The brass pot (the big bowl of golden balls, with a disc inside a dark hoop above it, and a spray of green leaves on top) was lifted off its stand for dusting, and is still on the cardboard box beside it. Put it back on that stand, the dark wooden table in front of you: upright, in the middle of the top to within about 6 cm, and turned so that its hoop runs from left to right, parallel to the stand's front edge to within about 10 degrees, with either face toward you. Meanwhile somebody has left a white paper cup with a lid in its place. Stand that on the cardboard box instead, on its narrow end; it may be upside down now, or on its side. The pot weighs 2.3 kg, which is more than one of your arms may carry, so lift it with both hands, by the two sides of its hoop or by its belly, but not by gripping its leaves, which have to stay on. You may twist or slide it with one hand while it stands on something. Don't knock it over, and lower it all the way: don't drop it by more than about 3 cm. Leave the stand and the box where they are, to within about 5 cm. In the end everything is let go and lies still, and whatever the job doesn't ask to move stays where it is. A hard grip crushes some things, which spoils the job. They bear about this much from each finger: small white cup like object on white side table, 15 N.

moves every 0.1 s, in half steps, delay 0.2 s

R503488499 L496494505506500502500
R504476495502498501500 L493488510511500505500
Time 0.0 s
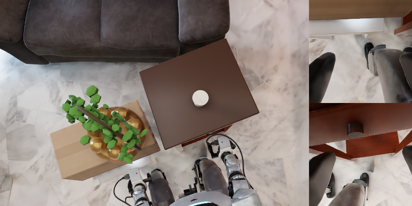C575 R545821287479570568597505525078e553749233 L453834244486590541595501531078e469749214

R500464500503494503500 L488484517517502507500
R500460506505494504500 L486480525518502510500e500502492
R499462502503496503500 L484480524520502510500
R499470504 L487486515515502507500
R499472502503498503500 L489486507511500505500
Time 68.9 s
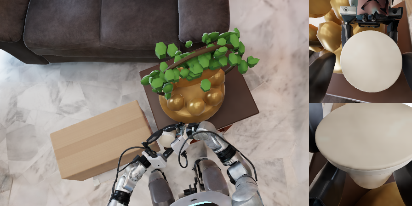C575 R488761285421562505454436562045e553743249 L492753281570513570549563440076e445736209

L506500500502502501494
L506498500502502501494
L506498500502502501494
L506498500500502500494
L504496499500502500494
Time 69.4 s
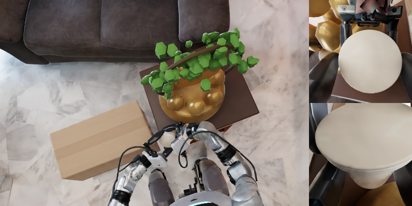C575 R488761285421562505454436562045e553743249 L492754281570513570548563439066e446736209

L504496501500502500494
L504496501501502498495
L503496499501502498495
L503496499501500498507
L503496499
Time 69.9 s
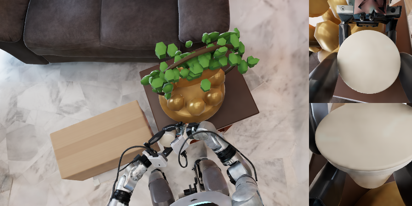C575 R488761285421561506454436562045e553743249 L493754282571514569548563439063e446736209

hold
hold
hold
R500500500500500500522
R500500500500500500522
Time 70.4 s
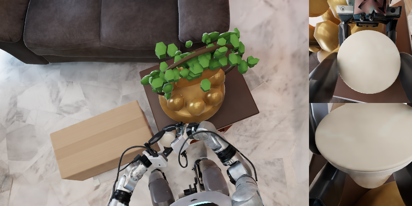C575 R488761285421562505454436562045e553743249 L493754282571514570548563439063e446736209

R500500500500500500514
L495506503
L495506503
L495506503
L495504503
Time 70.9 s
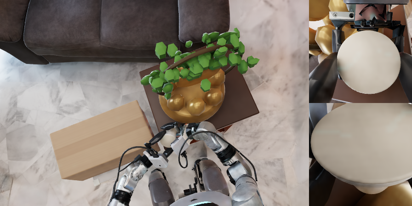C575 R488761284421562505454436561066e553743249 L494753281571512569548563439063e446736209

R510492501 L497504501
R519486500
R527480500
R523484501
R525482501 L494502500498496499500
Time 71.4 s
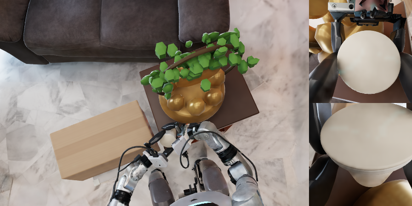C575 R490759284421562504453436561066e554743249 L493753281571513569548563439063e446736209

R527482500497504501500 L490504499494492498500
R532480499497506501500e534490500 L488506498492490498500
R531480501497506501500e537488501 L488502498493490496500
R525484500 L488500498493490496500
R517490493492508506500 L482504498491488495500
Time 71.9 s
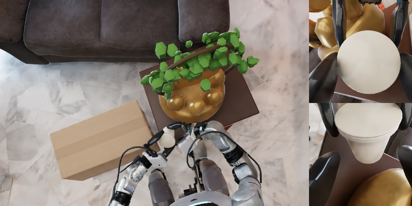C575 R495755284421561506454436562066e558743248 L491755281568515572551560439063e445736207

R523496495489516507500 L475508499489484495500
R528496498489520509500 L471514499487482494500
R527494500491520510500e528500477 L473512500488482492500
R525496500491518510500e528498477 L472512502490484493500
R525500495491518508500 L470514501489484495500
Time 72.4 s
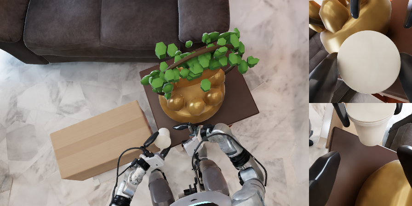C575 R500753283419558508462438569066e563743245 L487757281560519578560554441063e445735204

R523500493491518510500 L468516501489484495500
R528500496491518508500 L468520502487482494500
R523500499494514506500 L474516502491486495500
R519500500494514506500 L472518502490486497500
R517500499494512505500 L474520502489486495500
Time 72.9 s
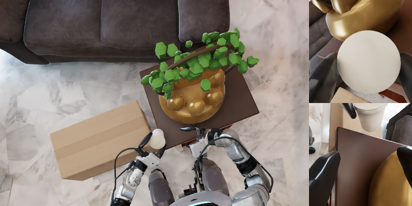C575 R505753281417554514475441577066e567743239 L481760282551522583570546445063e445735202

R518500497494512505500 L472522504487484494500
R520502498494512505500 L469524505487482494500
R517502499494510505500 L476518503491486495500
R517502499494510505500 L477520505489484495500
R518502497494512505500 L477522505489484495500
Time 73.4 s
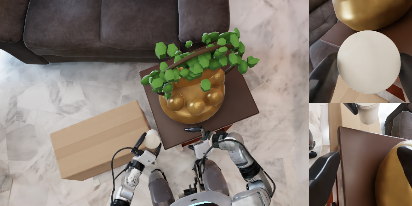C575 R508753280416552518483444581066e568744235 L475764283542527586577539450063e446736202

R520504496492514504500 L475526507487482494500
R520504496492514504500 L475526507488482492500
R520502496492514504500 L474528509486480491500
R520502496492514506500 L476528509486480491500
R520502496492514506500 L478528510485480493500
